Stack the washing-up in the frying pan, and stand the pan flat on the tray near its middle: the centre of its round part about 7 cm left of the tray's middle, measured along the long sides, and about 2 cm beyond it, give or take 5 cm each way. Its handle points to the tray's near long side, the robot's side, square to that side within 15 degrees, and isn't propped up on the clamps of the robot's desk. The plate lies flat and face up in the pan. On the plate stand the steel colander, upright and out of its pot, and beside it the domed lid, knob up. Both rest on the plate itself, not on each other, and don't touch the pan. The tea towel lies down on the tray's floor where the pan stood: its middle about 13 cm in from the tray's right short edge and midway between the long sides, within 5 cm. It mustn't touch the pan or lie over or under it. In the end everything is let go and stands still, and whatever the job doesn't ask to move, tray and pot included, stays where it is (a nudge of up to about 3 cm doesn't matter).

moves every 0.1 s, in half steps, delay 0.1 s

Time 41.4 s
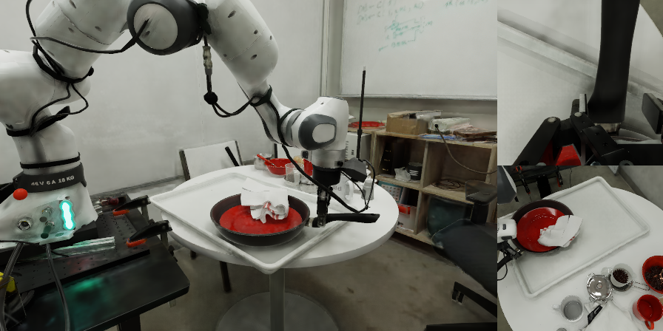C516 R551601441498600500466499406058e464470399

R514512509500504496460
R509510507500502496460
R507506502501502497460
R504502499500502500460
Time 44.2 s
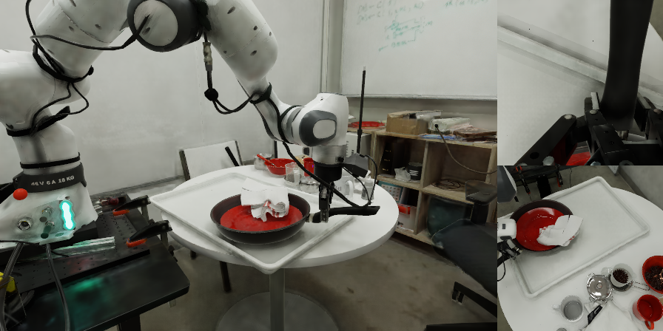C516 R552599442500600500464500407036e463468400

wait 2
R494500502500508500490
R488500503500516500490
R477500501500528500490
R467500498499538498490
R458500493499548498490
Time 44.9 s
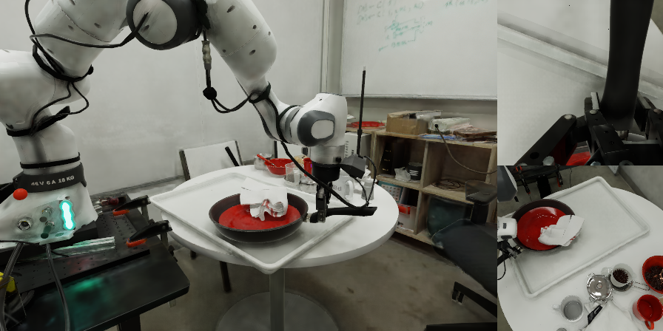C516 R549599442498600500458499409036e463467400

R452500487500554496490
R446498483502560493490
R439498481501564491490
R431496482499566492490
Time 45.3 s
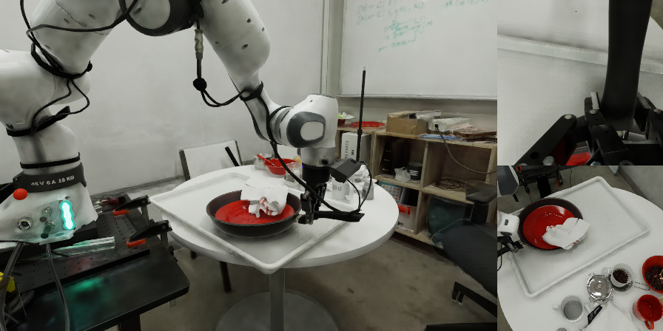C516 R541600440496600500440498420036e461462399

R424494487499566492490
R418492494499566492490
R416490499499566492490
R410490508499566492490
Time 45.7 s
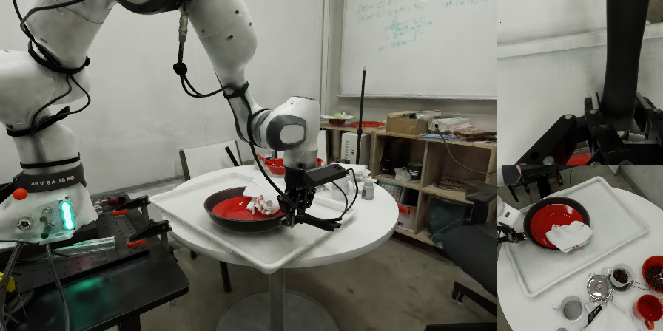C516 R529600437496600500420497441036e457455400

R408488513499566492490
R405488521498566490490
R403488526498566490490
R404488534498564490490
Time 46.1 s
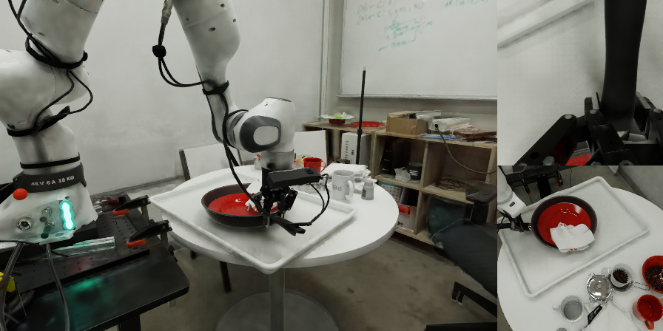C516 R511601438496600500404496471036e451446405

R403488538499564492490
R406488546499562492490
R410488549501560491490
R414488554501558491490
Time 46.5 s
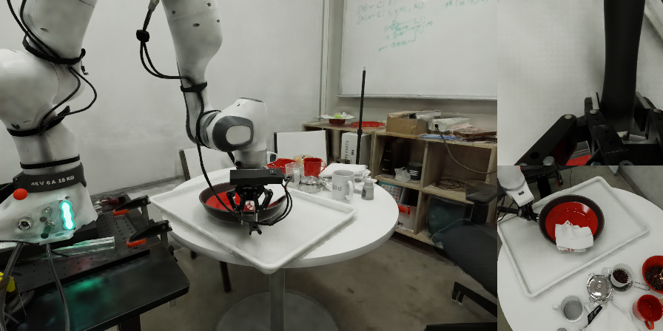C516 R493601443496600499400496499036e446441412

R415488557501556491490
R419488562501556491490
R423488565500554489490
R427488570500554489490
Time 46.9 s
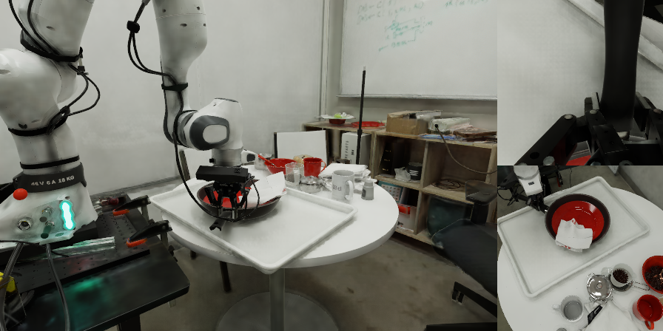C516 R477601450496600499403496524036e440437422

R429488576503552490490
R433488580503552490490
R436488583504552490490
R440488586504552490490
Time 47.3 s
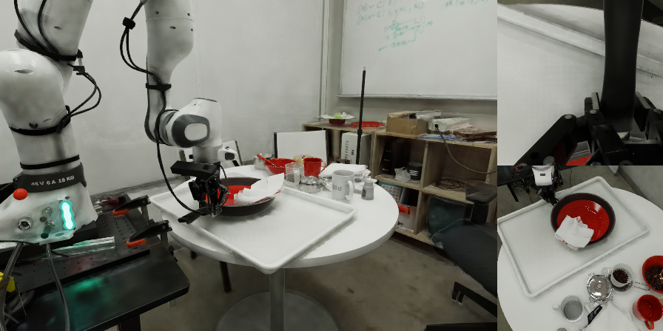C516 R462601459495600498412497547036e434435432

R443488589504550490490
R458488579504544490490
R472488569504536490490
R496490549504524490490
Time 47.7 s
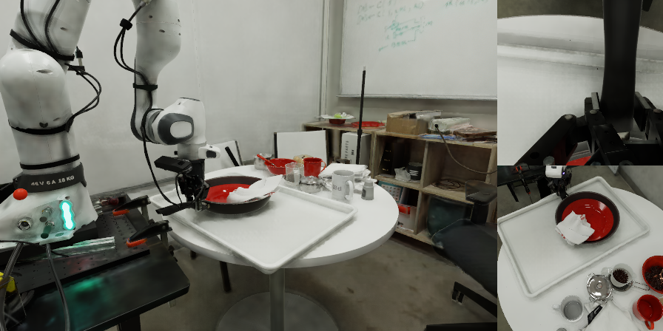C516 R450601469496600497423498564035e428434440

R513490533504516490490
R527490524507510491490
R530490520507508491490
R530490520507508491490
